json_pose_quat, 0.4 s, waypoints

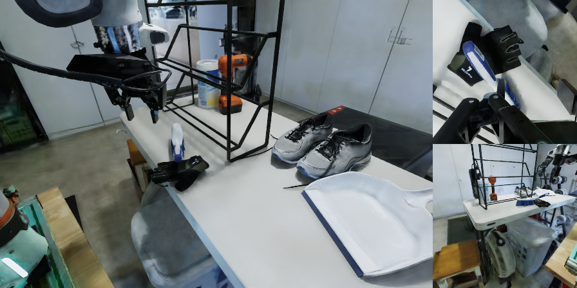R 364 -98 205, 10 13 -99, -58 81 4, 62. Camera 144 -593 440, 58 62 -53, 72 -70 -2
{"arm": {"position": [0.364, -0.098, 0.205], "rotation": [0.068, -0.301, 0.950, 0.045], "gripper": 0.062}}

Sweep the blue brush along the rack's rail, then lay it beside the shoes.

{"arm": {"position": [0.414, -0.132, 0.189], "rotation": [0.129, -0.421, 0.895, 0.073]}}
